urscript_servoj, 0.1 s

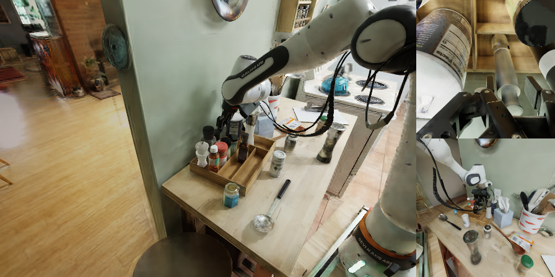R joints -1 16 2 -117 10 149 -29, 657 27 125, 25 9 -96, -35 94 0, 42. Camera 37 566 629, 66 -49 -57, -59 -81 0
servoj([-0.0144, 0.2796, 0.0412, -2.0404, 0.1825, 2.5960, -0.4996])
rq_move(132)

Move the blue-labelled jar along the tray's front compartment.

servoj([-0.0095, 0.2780, 0.0343, -2.0398, 0.1724, 2.5892, -0.4931])
